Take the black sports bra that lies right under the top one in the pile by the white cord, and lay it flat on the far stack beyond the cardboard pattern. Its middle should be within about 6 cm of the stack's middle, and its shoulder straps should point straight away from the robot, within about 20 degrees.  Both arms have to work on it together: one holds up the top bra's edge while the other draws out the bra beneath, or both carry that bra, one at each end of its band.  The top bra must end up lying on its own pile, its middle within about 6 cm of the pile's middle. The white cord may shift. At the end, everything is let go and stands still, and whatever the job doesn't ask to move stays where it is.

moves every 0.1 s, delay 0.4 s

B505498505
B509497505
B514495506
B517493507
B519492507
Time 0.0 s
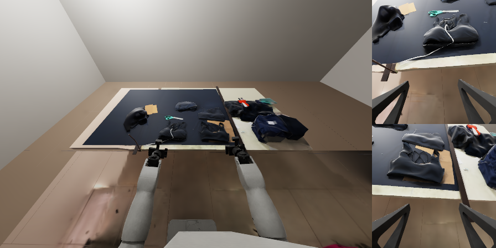C546 R593682363512560579598483498089e581653212 L447687360492563577599515497089e452653210 E500547

B519492507
B519492507
B519492507
B519492507
B519492507
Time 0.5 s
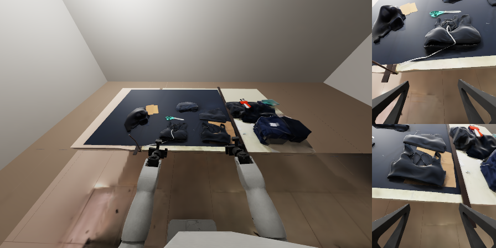C547 R590683363511560579598483499089e579654211 L443688358491563577599515498089e450654208 E500547

B519492507
B519492507
B519492507
B519492507
B519492507
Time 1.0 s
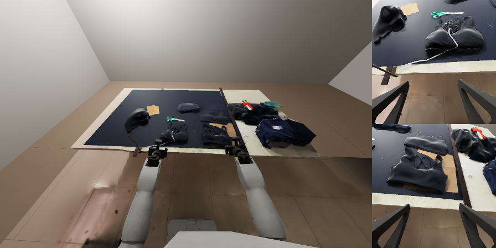C547 R589685364511560579598483499089e579656213 L442690360491563577599515499089e450656209 E500547

B519492507
B519492506
B519492507
B519492507
B519492507
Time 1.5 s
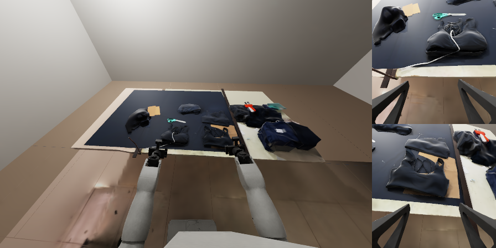C547 R594683364511560579598483499089e584653212 L448688359491563577599515499089e456654208 E500547

B519492507
B519492507
B519492507
B519492507
B519493507
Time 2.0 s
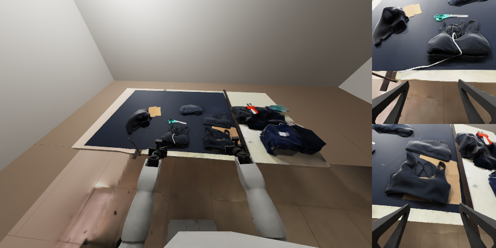C546 R589682362513560579598483497089e575653211 L443687361493563577599515496089e447653210 E500547

B519492506
B519492506
B519492507
B519492507
B519492507
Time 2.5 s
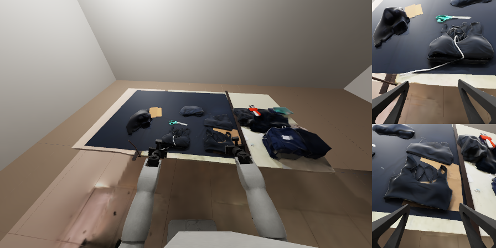C546 R593687360512560579598483499089e582657209 L447692356492563577599515498089e454658206 E500547

B519492507
B519492507
B519492507
B519492507
B519492507
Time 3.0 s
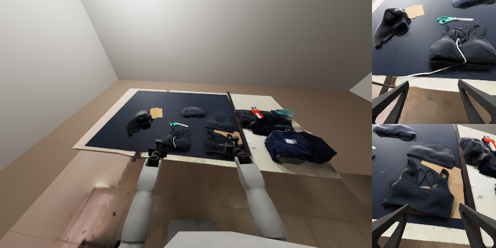C546 R594684364513560579598483498089e581654212 L447689361493563577599515497089e452655211 E500547

B519492507
B519492507
B519492507
B519492506
B519492507
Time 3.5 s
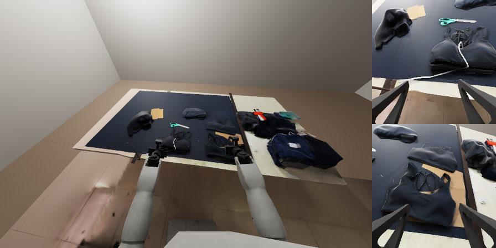C547 R592686362512560579598483499089e582656211 L446691358491563577599515498089e453657207 E500547

B519492507
B519492507
B519492507
B519492507
B519492507
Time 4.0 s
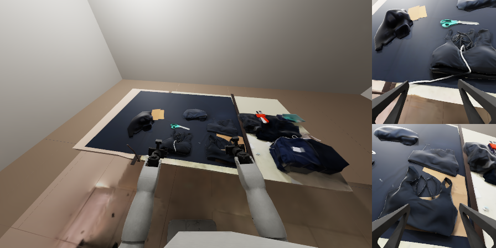C546 R592680365512560579598483498089e580651214 L445685362492563577599515498089e451651212 E500547

B518492507
B518492507
B518492506
B519492507
B519492507
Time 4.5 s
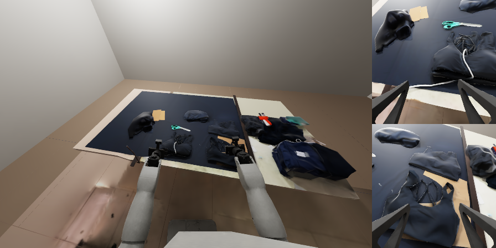C547 R592683365512560579598483499089e581654214 L446688361492563577599515498089e452654211 E500547

B519492507
B519492507
B519492507
B519492507
B519492507
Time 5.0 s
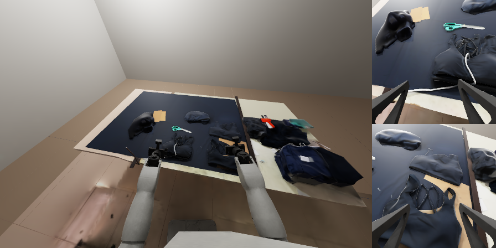C546 R592684362512560579598483498089e580654211 L446689359492563577599515497089e452655209 E500547

B519492506
B519492506
B519492507
B519492507
B519492507
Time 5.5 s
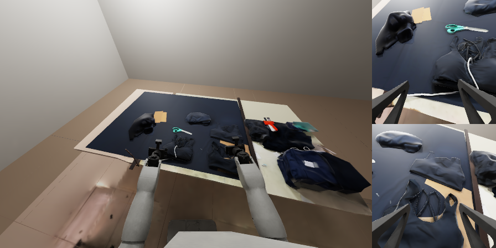C546 R592681365511560579598483499089e582651214 L446686360491563577599515498089e453652210 E500547

B519492507
B519492507
B519492507
B518492507
B518492507
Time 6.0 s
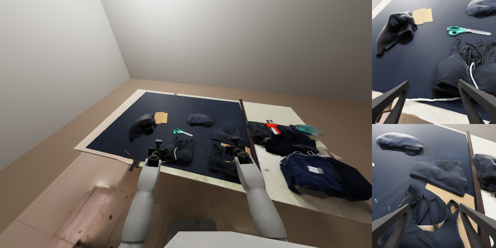C546 R595686368510560579598483500089e586657216 L449691361490563577599515500089e458657211 E500547

B518491507
B519491507
B519491507
B519492507
B519492506
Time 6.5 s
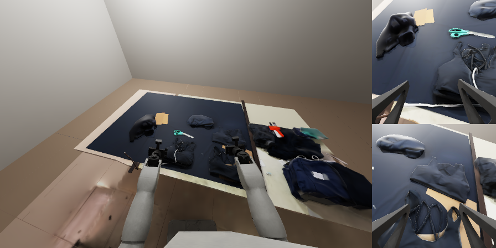C547 R594684362512560579598483499089e583655211 L448689358492563577599515498089e455655208 E500547

B519492506
B519492507
B519492507
B519492507
B519492507
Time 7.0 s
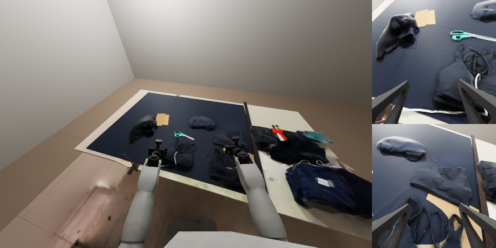C546 R592681366512560579598483498089e580652215 L446686363492563577599515497089e451652213 E500547

B519492507
B518492507
B518492507
B518492507
B519492507
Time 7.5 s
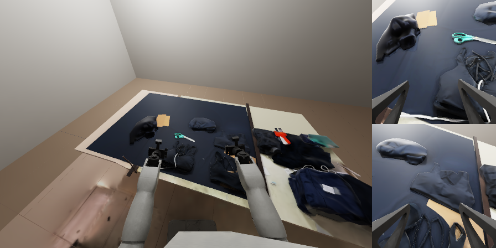C546 R593684362512560579598483499089e581655210 L446689358492563577599515498089e453655208 E500547

B519491507
B519491507
B519491507
B519492507
B519492507
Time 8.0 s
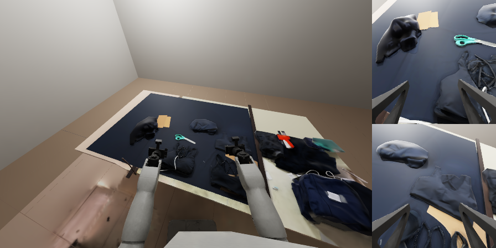C547 R592684362512560579598483498089e581655210 L446690358492563577599515498089e452655208 E500547

B519492507
B518492507
B514494504
B509495502
B505497501
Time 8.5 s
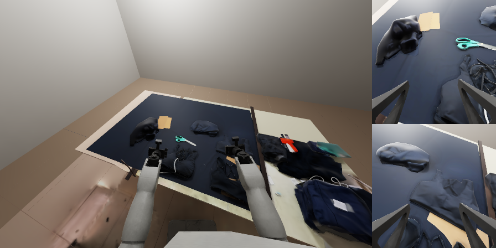C547 R593681363512560579598483498089e581652211 L447686360492563577599515497089e453652209 E500547

hold
hold
hold
hold
R488505491500494495460 L497503497502506504460
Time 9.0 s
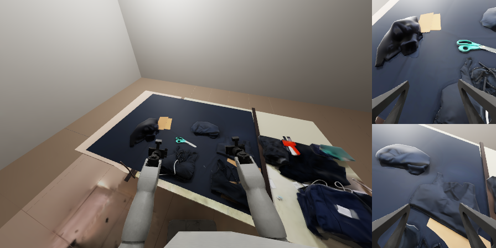C546 R596679362512560579598483499089e586650210 L450684358492563577599515498089e456650207 E500547

R477509483501488490460 L495505494504513509460
R482509484500491492460 L491504495503510508470
R486511482500491492460 L486506492502509508490
R482509482501489489461 L490505494504512509500
R485505487501491492477 L498505495503510507500
R485508484500491492500 L489505494503509508500
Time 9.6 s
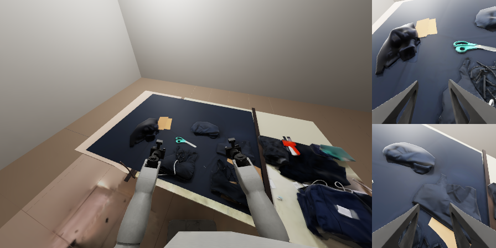C546 R590681359508559580597475508047e590650207 L451684358496560580597521489050e451650206 E500547

R480509482501488489500 L489506493504512509500
R484507486501491492500 L495505494503510507500
R485509484501491492500 L490507493502510508500
R481508483501489489500 L492506494504513509500
R483507486500491492500 L495504495503510507500
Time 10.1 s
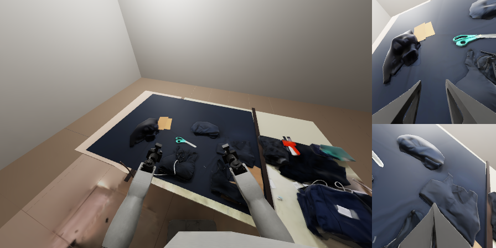C546 R581685352504557582589461523000e597648200 L447685355502555583591534475044e437647202 E500547

R484506487501491493500 L489506494503509508500
R481507484502488490500 L492506493504513509500
R484507486501491492500 L495505495502510507500
R485508485500491492500 L491506493502510508500
R480508484501489489500 L492505494504513509500
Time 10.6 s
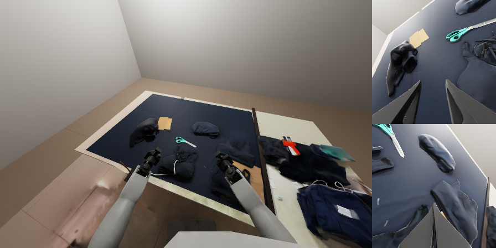C546 R571689344498556583577448537000e605645196 L445688353511551585579547461044e424642200 E500547

R483506487501491492500 L494504495503510506500
R484506487501491493500 L490506494502509508500
R481506486502488489500 L493506493504513509500
R484505488501491492500 L495504495503510507500
R483507487500491493500 L491506495502509507500
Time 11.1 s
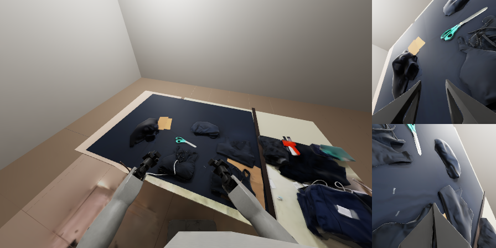C546 R561693335492556583560437549000e612643194 L443690350522548585564559450044e415637200 E500547

R481506487502489490500 L492505494504513509500
R484505489501491492500 L494503496503510507500
R485508489501491492500 L491505495503509508500
R482509488502489489500 L492504495505512509500
R485508490502492492500 L495502497504510506500
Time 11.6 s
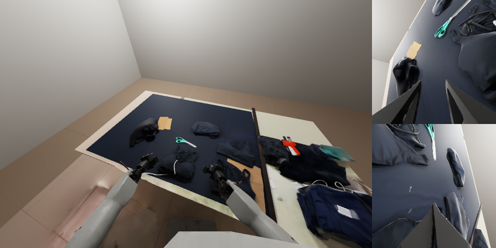C546 R552696329485556582541428556000e617641195 L441693347531547583546569444044e407633200 E500547

R485510491502492492500 L493506496503509507500
R481514491503490489500 L495507495505512509500
R483513491501492492500 L497505497504510506500
R485514493502493493500 L493506497504509506500
R482517493504490490500 L495508497506511508500
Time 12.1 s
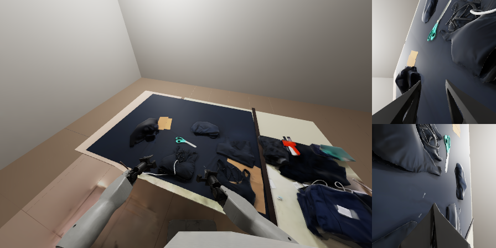C546 R541700322479556580520422559000e621639199 L439695344539547579527577441044e401628202 E500547

R483515494503491492500 L497507497505509507500
R484515494502493493500 L496508498505507505500
R486513497504493492500 L498507498506508505500
R484514496503493493500 L499509497505508506500
R487511497502495495500 L497506499503505504500
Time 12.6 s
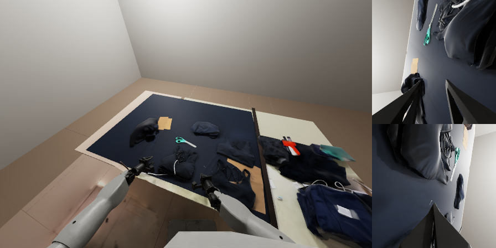C546 R532708316475556579497418557000e620640203 L437699342547546575506584446044e397626204 E500547

R494505500501498498500 L498507499505507505500
R499501502 L499509499507509506500
L498511498506509506500
L497506499504505503500
L498504500504504503500
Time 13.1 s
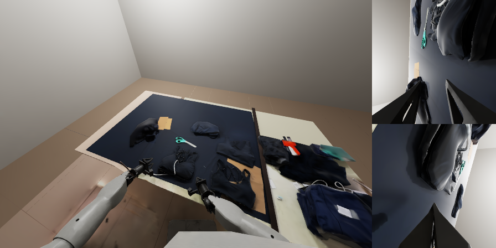C546 R525714313472556578483417553000e618641207 L437702341552543574493588453044e396625207 E500547

L499505499504505504500
L500508498504506504500
L499507499504506504500
L498506500504505504500
L499502500502503502500
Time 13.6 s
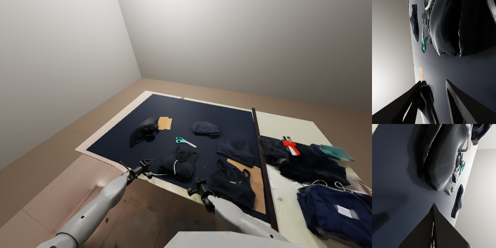C546 R525714313472556578482417553000e618641207 L436706340557541572481591463044e397625210 E500547

hold
hold
hold
R497504506
R495507512
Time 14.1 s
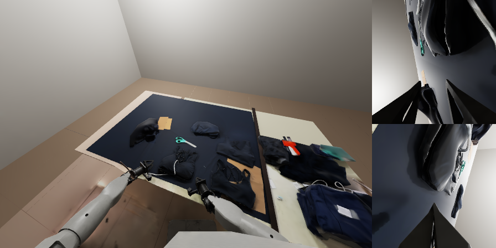C546 R525714313472556578482417553000e617642207 L436708340559540570474592470044e397625212 E500547

R493508516500499500500
R492507518
R488504514
R482501510
R478498508
R477498508
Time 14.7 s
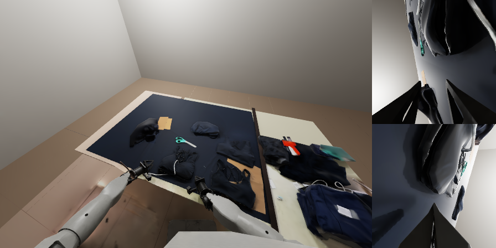C546 R523717317472556578482417553000e614643210 L436708340560540570473592470044e397625212 E500547

R478497508
R481499508
R487499505
R489499504
R489499504
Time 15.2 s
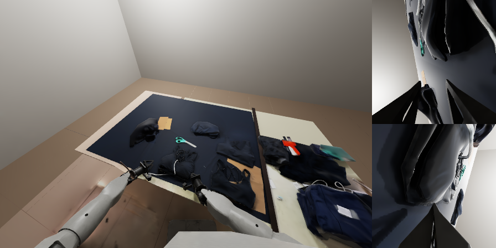C546 R515718322472556578482417553000e607645214 L436708340560540570473592470044e397625212 E500547

R490500504
R489499504
R495497500
R502496497
R505496495
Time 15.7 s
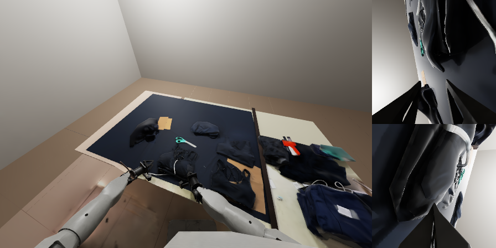C546 R510717324472556578482417553000e603647217 L436708340560540570473592470044e397625212 E500547

R507497496
R504500496
R502501497
hold
hold
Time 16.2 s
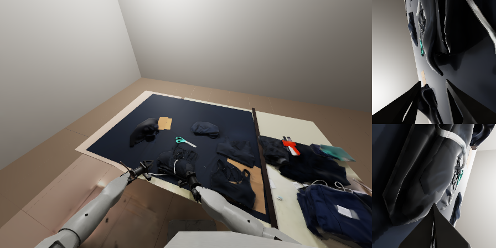C546 R509716325472556578482417553000e602647217 L436708340560540570473592470044e397625212 E500547

hold
hold
hold
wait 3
L503507506
L506514510
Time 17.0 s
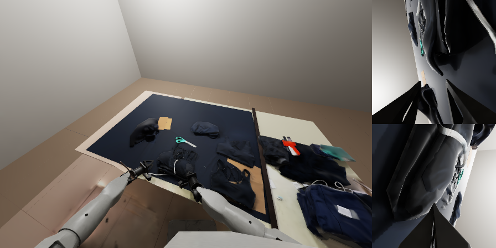C546 R510716324472556578482417553000e603647217 L436708340560540570473592470044e397625213 E500547

L507516515500498500500
L514516515
L516513514
L516507516
L512502515
L511500513
L510500512
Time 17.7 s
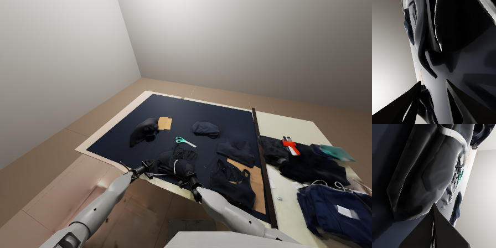C546 R510716324472556578482417553000e603647217 L437715344558541570473591469044e402629217 E500547

L510501511
L509500507501500499460
L507500503502500498460
L504497500506500494470
L501498499509500492484
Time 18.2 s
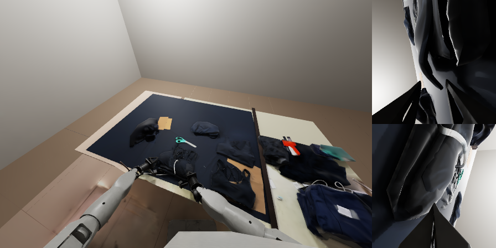C546 R510716324472556578482417553000e603647217 L441716350558540571474592470044e406632223 E500547

L500497499510500490486
L501494500509500490488
L500487501507500490489
L497481504505499490490
L496477505503499490490
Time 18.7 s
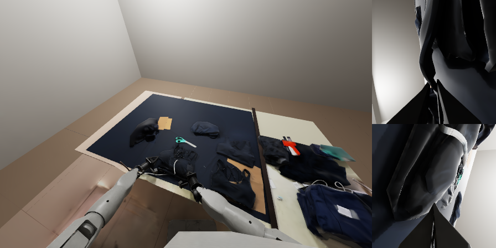C546 R510716324472556578482417553000e603647217 L443712353561526575483597481012e409633225 E500547

L494477505502499491491
L498486502502500495491
L499493501
L498497501
L499498501
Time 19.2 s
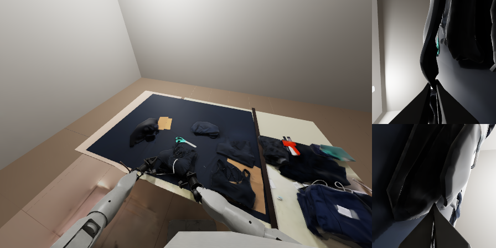C546 R510716324472556578482417553000e603647217 L443707352564511576498599488010e411634226 E500547

L499498501
L499498501
L499498501
hold
hold
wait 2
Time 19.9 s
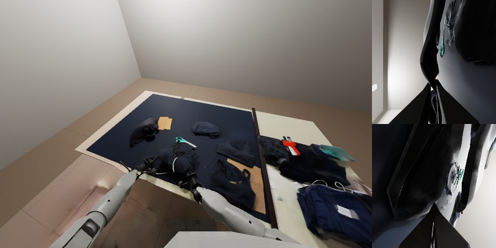C546 R510716324472556578482417553000e602647217 L443704353565508576501599489010e411634226 E500547

R492501504
R485502508
R478501511
R474499512
R484503510
R494510505
R506509497
R514507491
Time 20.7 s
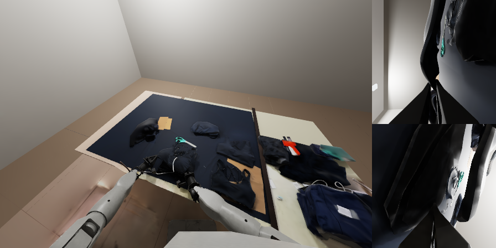C546 R504717326472556578482417553000e599647218 L442704353565507576501599490010e411634226 E500547

R518506486
R519505486
R520506486
R519506486
R520506486
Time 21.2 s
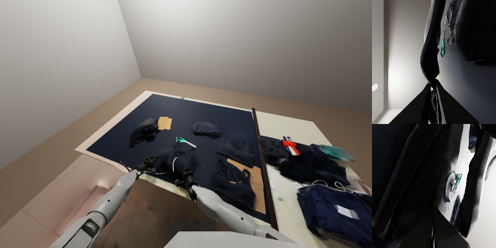C546 R503718327472554579482416551000e597648219 L442704353565507576501599490010e411634226 E500547

R520507485
R515497486
R510488488
R510486485501499500520
R508487484504499501520
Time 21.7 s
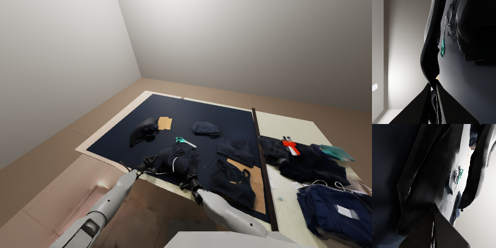C546 R511717322472554579483416551000e604646214 L442704353565507576501599490010e411634226 E500547

R509493482504500501516
R507496484
R506496488502500501500
R504494492
R503496493502500501500
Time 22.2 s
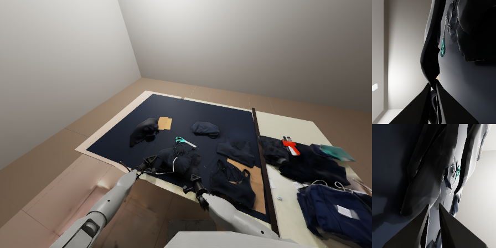C546 R517713315471553580482415550018e612644210 L442704353565507576501599490010e411634226 E500547

R503497495503500501536
R504498495504500501536
R504499492503500501523
R504500493503499501500
R502499497
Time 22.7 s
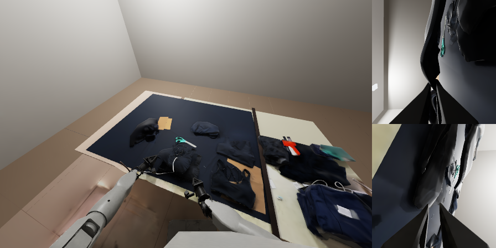C546 R519712310471550582484413547026e615642205 L442704353565507576501599490009e411634226 E500547

Re498501494
Re496501495
hold
R496501497
R496501498
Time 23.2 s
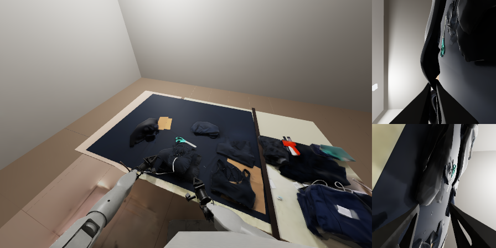C546 R521711308470546584484411543055e617642202 L442704353565507576501599490009e411634226 E500547

hold
hold
hold
hold
hold
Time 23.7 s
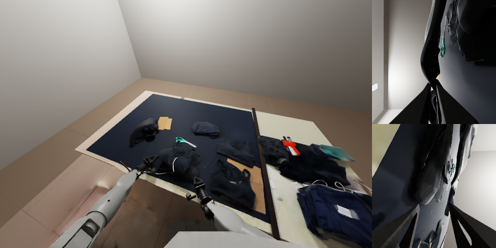C546 R522711308470545584484411542055e616642201 L442704353565507576501599490009e411634226 E500547

R502506497503500501500
R503512495506501502500
R504517491506501502500
R505521489505500502500
R502513497503500502500
R500508506
R497502512
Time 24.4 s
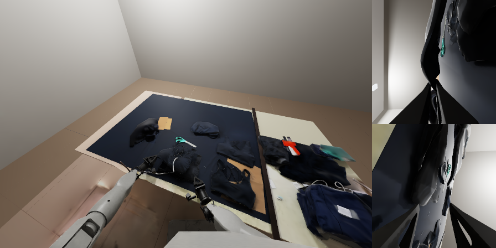C546 R522711308469538587487408536055e615642199 L442704353565507576501599490009e411634226 E500547

R495499516
R495497518
R496500516
R496501515
R496500515
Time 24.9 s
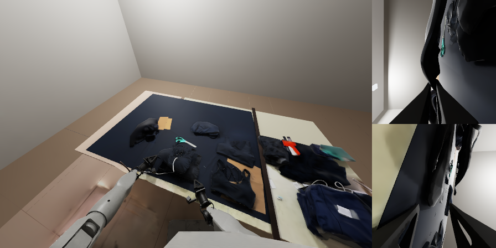C546 R521717307468536588489407534055e611643198 L442704353565507576501599490009e411634226 E500547

R498499510
R500499506501500500460
R501500503501500500460
R501498502504500501460
R500494502507500502479
